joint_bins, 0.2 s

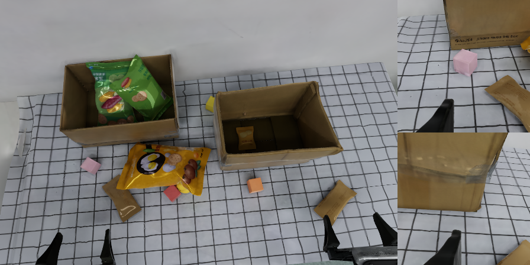R joints 1 -2 0 -6 26 -2, 171 -312 152, 93 -7 -37, -2 -99 14, 100. L joints 3 0 2 -2 24 4, 173 301 139, 92 2 -38, 0 -100 -6, 100. Camera 176 45 759, 35 -3 -93, -6 -100 1

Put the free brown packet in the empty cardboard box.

125 142 124 131 128 132 255 124 148 128 127 111 127 255
